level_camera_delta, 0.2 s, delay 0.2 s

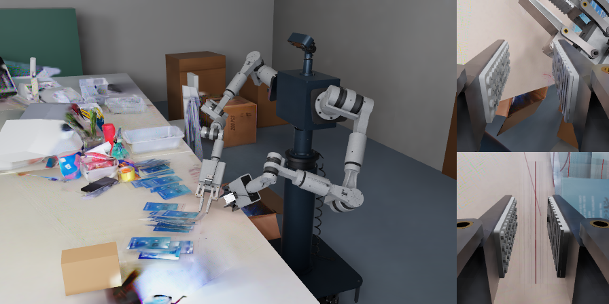R -95 792 1518, -20 74 -65, -98 -11 18, 20. L -10 726 1458, -43 58 69, -42 -81 42, 29. Camera 838, 0 34 94, 100 0 0

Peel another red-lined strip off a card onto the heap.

R494511499500500500502 L500500500500500500501
